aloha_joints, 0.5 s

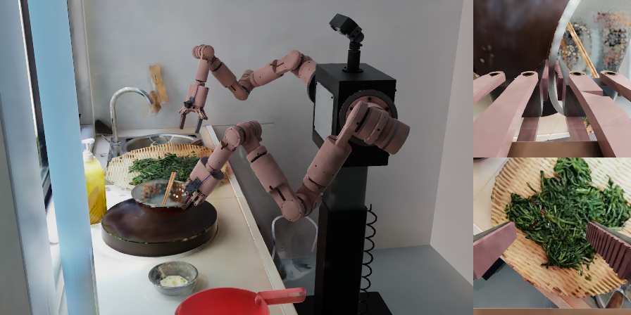R joints -57 43 107 -97 68 119 -22, 483 -411 186, 27 26 -93, 70 -71 0, 80. L joints -118 -104 112 -111 -8 100 -90, 508 147 120, 42 -43 -80, 56 -58 60, 8. Camera 521 1713 844, -10 -93 -34, -99 11 0
[-2.067, -1.818, 1.949, -1.938, -0.146, 1.738, -1.568, 0.10, -0.994, 0.752, 1.869, -1.697, 1.181, 2.071, -0.392, 0.98]

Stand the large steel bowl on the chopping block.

[-2.029, -1.820, 1.960, -1.907, -0.130, 1.678, -1.555, 0.00, -0.994, 0.752, 1.869, -1.697, 1.181, 2.071, -0.392, 1.00]
